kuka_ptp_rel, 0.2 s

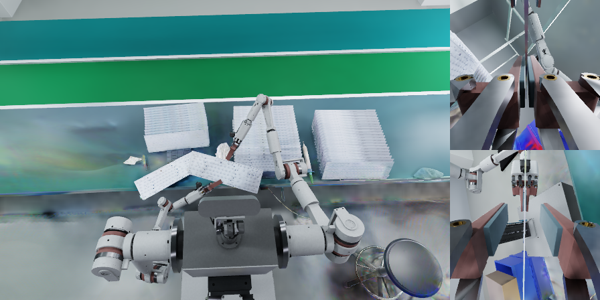R joints 160 -102 -86 -37 43 133 -28, 456 -25 278, -59 49 -64, 62 -22 -75, 35. L joints -73 -95 103 -92 -118 71 58, 361 29 182, 26 -84 47, -62 23 75, 3. Camera -160 15 1432, 49 -2 -87, -4 -100 0

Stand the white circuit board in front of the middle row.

R: PTP_REL {A1 -2.31, A2 -0.83, A3 -0.51, A4 -2.43, A5 -0.01, A6 -0.35, A7 0.08}
R: GRIP(20.8)
L: GRIP(0.0)
